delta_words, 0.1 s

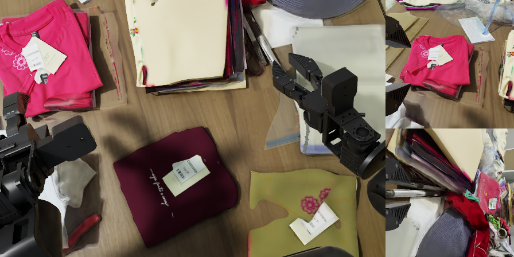R 195 805 305, -39 51 77, 89 0 45, 32. L -287 694 168, -27 74 61, 30 67 -68, 59. Camera 860, 0 98 20, 100 0 0

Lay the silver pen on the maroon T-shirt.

R left 8 down 18 away 14 tipnear 1 close 1 L right 0 open 1
